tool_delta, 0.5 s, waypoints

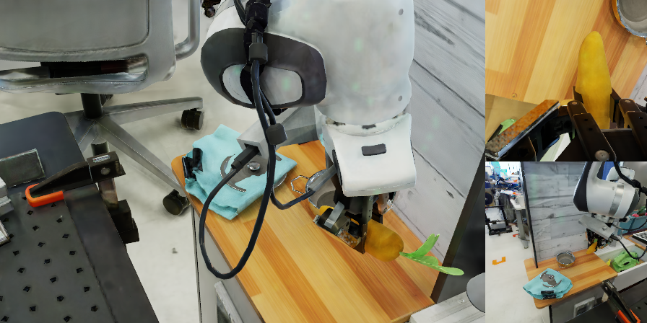R 141 541 501, 15 98 11, 66 -18 73, 24. Camera 633, 0 65 76, 100 0 0

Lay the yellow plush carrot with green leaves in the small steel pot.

R589567515497500522476
